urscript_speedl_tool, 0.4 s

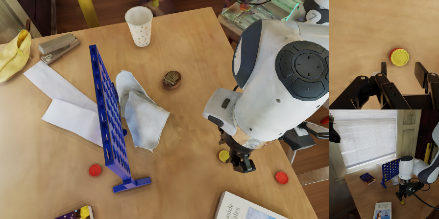R 154 535 143, 0 100 0, 24 0 -97, 47. Camera 587, -1 90 44, 100 1 0

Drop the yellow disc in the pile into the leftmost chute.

speedl(in_tool([-0.002, 0.008, 0.040, 0.00, 0.00, 0.00]), a=5)
rq_move(121)
